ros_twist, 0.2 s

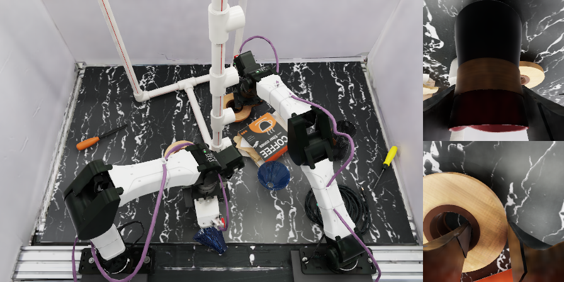R 536 -75 28, 47 9 -88, 19 -98 0, 41. L 213 66 98, 16 5 -99, -18 98 2, 69. Camera -171 20 976, 50 2 -86, 1 -100 -2

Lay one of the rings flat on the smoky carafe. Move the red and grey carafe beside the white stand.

right_twist: {linear: {x: 0.000, y: -0.005, z: 0.075}, angular: {x: 0.01, y: -0.01, z: 0.01}}
right_gripper: {position: 0.025}
left_twist: {linear: {x: -0.002, y: 0.002, z: 0.058}, angular: {x: 0.01, y: -0.01, z: 0.08}}
left_gripper: {position: 0.058}
